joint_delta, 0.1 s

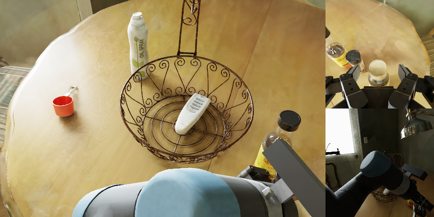R joints -229 -83 130 -175 -63 -30, 531 -245 211, 69 -12 -71, -17 -98 0, 70. Camera 260 -290 675, 37 53 -76, 82 -57 0

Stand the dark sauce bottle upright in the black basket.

R509519495483494508460
